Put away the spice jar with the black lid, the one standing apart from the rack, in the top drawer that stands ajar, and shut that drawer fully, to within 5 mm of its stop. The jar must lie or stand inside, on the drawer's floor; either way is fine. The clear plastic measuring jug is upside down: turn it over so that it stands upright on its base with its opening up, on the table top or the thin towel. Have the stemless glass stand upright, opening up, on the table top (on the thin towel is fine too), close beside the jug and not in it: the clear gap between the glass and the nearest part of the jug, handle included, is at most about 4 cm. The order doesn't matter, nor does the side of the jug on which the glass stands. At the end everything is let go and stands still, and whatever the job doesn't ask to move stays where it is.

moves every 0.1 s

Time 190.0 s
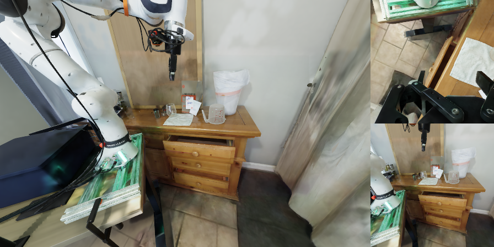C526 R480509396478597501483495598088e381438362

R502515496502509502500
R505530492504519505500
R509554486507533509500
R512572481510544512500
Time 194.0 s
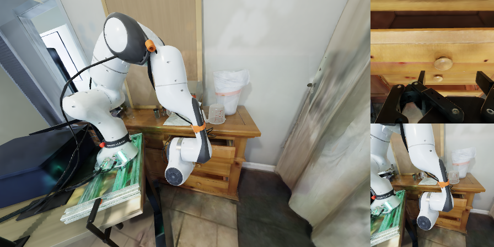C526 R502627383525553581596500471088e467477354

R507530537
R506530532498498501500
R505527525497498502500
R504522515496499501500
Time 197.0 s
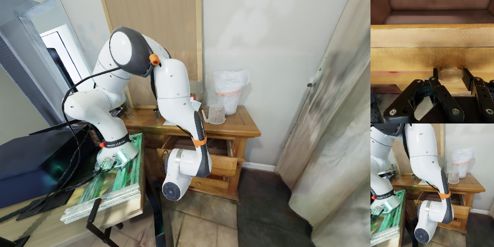C526 R498637371523556580596500472047e470485349

R493501476
R495501483
R496501487
R497501488
R497501488
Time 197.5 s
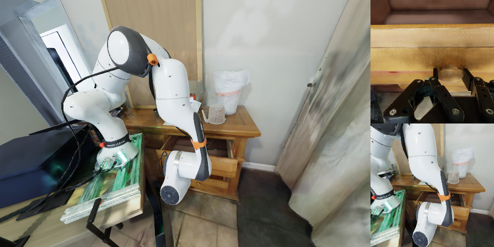C526 R497637369523556580596500472047e470485347

R497501488
R497501488
R497501488
R497501488
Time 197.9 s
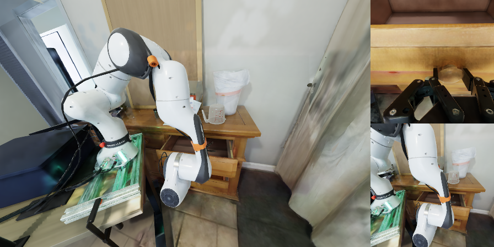C526 R497637369523554581596500472047e470486347

R497501488
R497501488
R497501488
R497501488
R497501488
R497501488499500500526
R497501488499500500526
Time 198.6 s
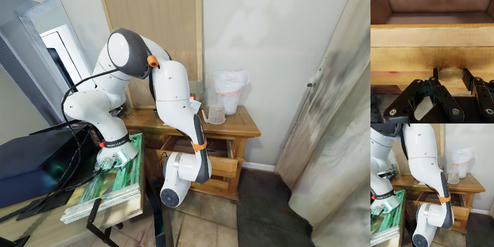C526 R497637369523554581596500472050e470486346

R497501488499500500526
R496500493500500501519
R496497503501499501510
R498496508
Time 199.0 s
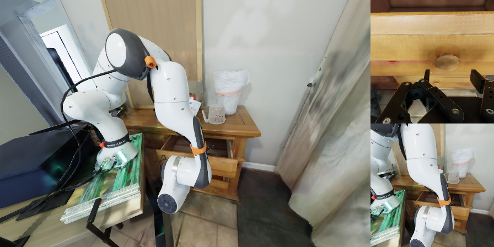C526 R497638364524556580596499471073e470487345

R499496510
R500496509
R500496507
R500496504
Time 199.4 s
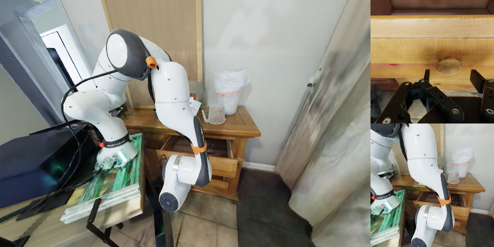C526 R497638366523555580596500473073e470487345

R499497502
R499497501
R499497500
R497478493
R494460486500500500500
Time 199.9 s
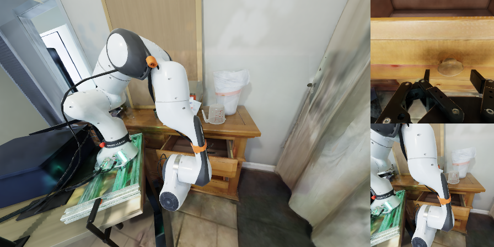C526 R496637366522555581596500474073e469485346

R487435488499494500500
R481416494497490499500
R473406513495482499495
R467404532493477498495
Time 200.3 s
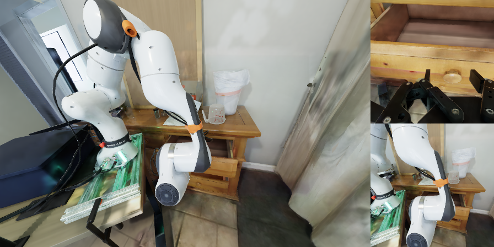C526 R490617364511556582599500487069e460469349

R463405546492472498494
R460409551490471498500
R459414550489471497495
R460416548489471496500
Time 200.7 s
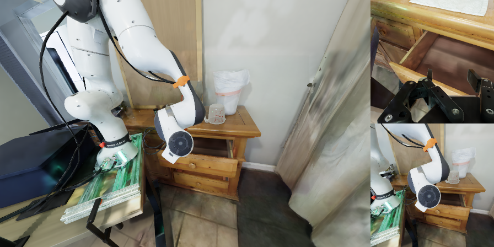C526 R478590379484561578598501520063e438448360

R460421550489472495500
R460426554490473494500
R459436564492474494500
R457443571494475495500
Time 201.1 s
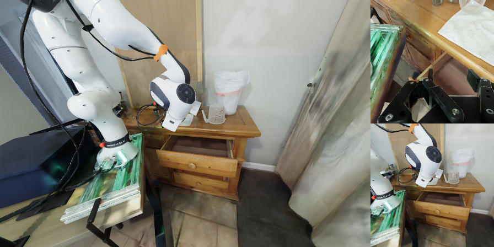C526 R467570396464568564588500548062e410438363

R457457578496477496500
R458468581497478497500
R460479584498480498500
R463486589500482499500
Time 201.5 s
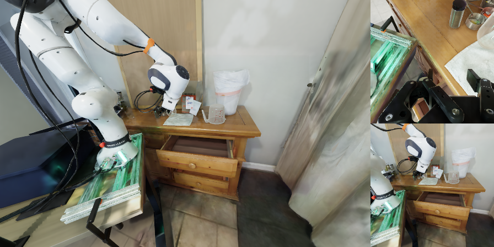C526 R453560420452571551573501568062e396437364

R465490593501484500500
R469493595502485500500
R478495589502487499500
R484497583502488500500
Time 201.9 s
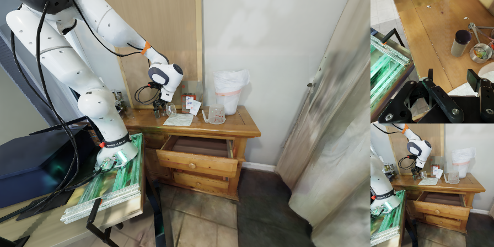C526 R439557444444572541560501580062e396437368

R492499567502491501500
R498500554502494501500
R503502541502497501500
R506501533
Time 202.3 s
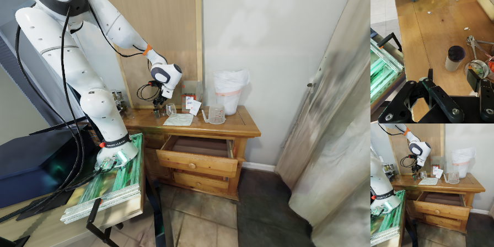C526 R435557456440572535552501585062e401437372

R507501526
R507500521503502501500
R507500518503502501500
R507500517503502500500
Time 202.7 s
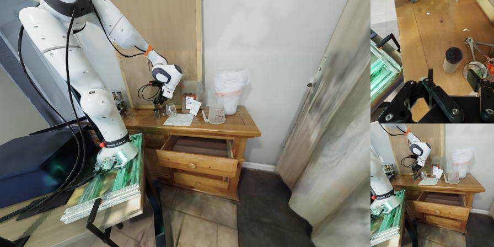C526 R435557458440572535551502586062e402437374

R507500517503502500500
R507499517503502500500
R506500514
R504501509
